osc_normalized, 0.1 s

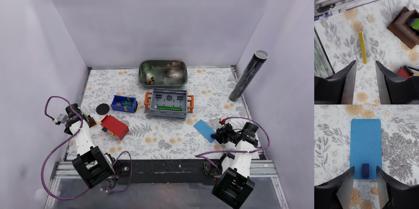R 183 -286 69, 65 53 -54, 63 -78 0, 40. L 168 467 100, 12 52 -85, 97 -26 -2, 34. Camera -196 38 975, 54 1 -84, 0 -100 -1

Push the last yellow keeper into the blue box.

[0.000, 0.000, 0.000, 0.000, 0.000, 0.000, 0.14, 0.001, 0.014, -0.012, 0.003, -0.010, 0.033, 0.28]
